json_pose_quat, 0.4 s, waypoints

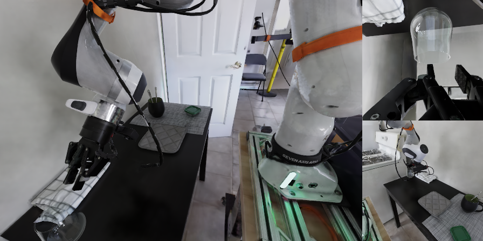R 553 287 158, 14 73 -66, -98 19 0, 31. Camera 212 417 479, 28 -80 -54, -95 -30 -4
{"arm": {"position": [0.553, 0.287, 0.158], "rotation": [0.314, -0.582, 0.703, 0.262], "gripper": 0.031}}

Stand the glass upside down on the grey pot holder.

{"arm": {"position": [0.553, 0.286, 0.158], "rotation": [0.315, -0.581, 0.703, 0.261], "gripper": 0.035}}
